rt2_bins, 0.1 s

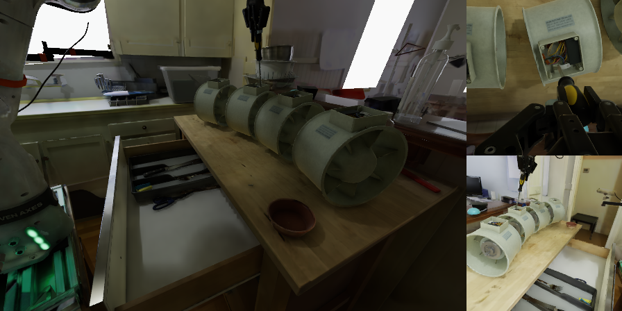R 721 -53 389, 24 6 -97, 24 96 12, 25. Camera 141 -597 321, 60 66 -45, 75 -66 3

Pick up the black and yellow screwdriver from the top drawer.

0 128 128 128 128 128 128 255
